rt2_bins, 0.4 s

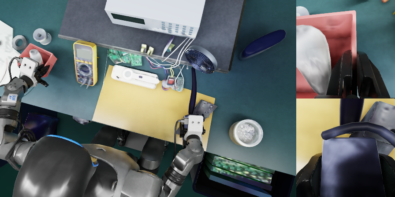R 184 -247 37, 59 14 -80, 19 -98 -3, 56. L 263 369 93, 73 -10 -68, -25 -96 -12, 5. Camera 183 -153 876, 6 11 -99, 24 -97 -9

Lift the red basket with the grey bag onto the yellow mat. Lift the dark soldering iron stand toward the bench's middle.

0 128 128 143 126 130 128 208 128 128 128 128 128 128 255
